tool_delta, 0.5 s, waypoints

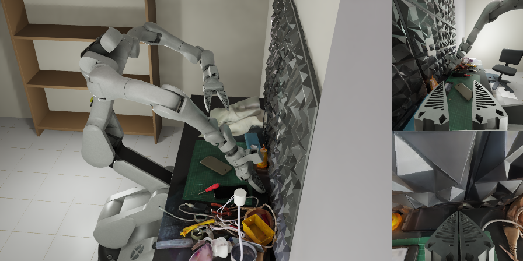R 289 1228 1331, 57 82 -11, -19 0 -98, 0. L 106 1026 1685, 14 35 -93, -99 0 -16, 85. Camera 1244, 0 56 83, 100 0 0

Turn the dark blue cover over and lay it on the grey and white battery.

R495501443511496506499 L498501500500500499501
